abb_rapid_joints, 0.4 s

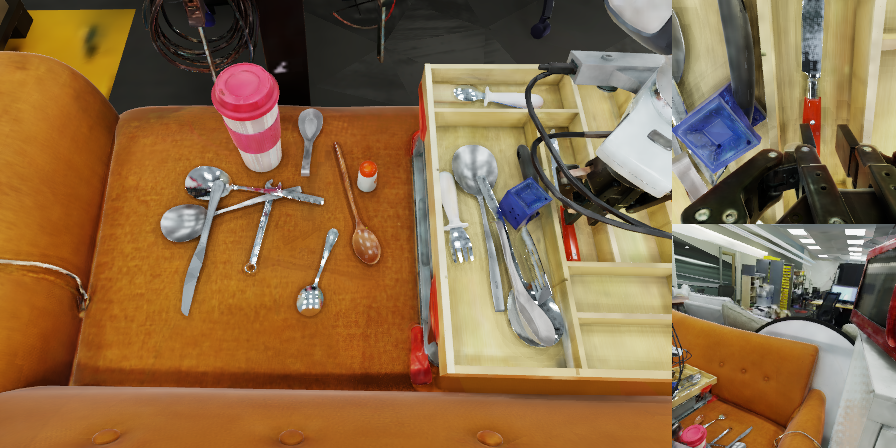R joints 46 75 -17 -80 36 149 23, 570 333 152, 0 2 -100, 25 97 2, 22. Camera 776 -18 634, -45 7 -89, 17 99 0
MoveAbsJ [46.4,74.7,-17.4,-79.6,36.0,149.1,23.4], vmax, fine, tool0;
g_MoveTo 21.7;

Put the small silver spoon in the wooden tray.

MoveAbsJ [45.3,61.7,-18.2,-95.7,37.0,150.5,18.2], vmax, fine, tool0;
g_MoveTo 28.2;
